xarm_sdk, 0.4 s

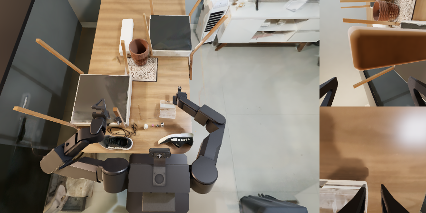R 512 -147 59, 6 3 -100, -2 -100 -3, 21. L 342 299 450, 94 0 -34, -34 0 -94, 99. Camera 50 6 1293, 33 -1 -94, 1 -100 1
right.set_servo_cartesian([512.4, -146.9, 58.8, -178.0, -3.3, -1.2])
right.set_gripper_position(175)
left.set_servo_cartesian([342.5, 298.9, 449.8, -109.7, 0.1, -89.9])
left.set_gripper_position(845)

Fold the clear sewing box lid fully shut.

right.set_servo_cartesian([513.9, -139.4, 61.3, -177.8, -3.2, -1.0])
right.set_gripper_position(181)
